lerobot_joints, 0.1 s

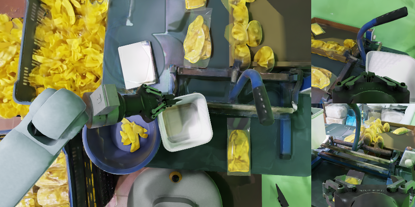R joints -117 70 71 136 25 -29 -31, 305 -332 223, 79 22 -57, 28 -96 3, 103. L joints 3 -46 29 -94 -47 42 42, 517 -16 280, 15 -78 -61, -96 -27 11, 3. Camera 463 -7 847, 7 9 -99, 1 -100 -9
{"right_j1.pos": -117.1, "right_j2.pos": 70.1, "right_j3.pos": 70.8, "right_j4.pos": 135.9, "right_j5.pos": 25.4, "right_j6.pos": -28.7, "right_j7.pos": -30.9, "right_grip.pos": 100, "left_j1.pos": 3.4, "left_j2.pos": -45.8, "left_j3.pos": 28.7, "left_j4.pos": -94.4, "left_j5.pos": -46.9, "left_j6.pos": 41.5, "left_j7.pos": 42.2, "left_grip.pos": 3}

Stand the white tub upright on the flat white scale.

{"right_j1.pos": -117.1, "right_j2.pos": 70.1, "right_j3.pos": 70.8, "right_j4.pos": 135.9, "right_j5.pos": 25.4, "right_j6.pos": -28.7, "right_j7.pos": -30.9, "right_grip.pos": 100, "left_j1.pos": 0.0, "left_j2.pos": -43.8, "left_j3.pos": 31.7, "left_j4.pos": -91.9, "left_j5.pos": -51.7, "left_j6.pos": 40.4, "left_j7.pos": 38.9, "left_grip.pos": 0}
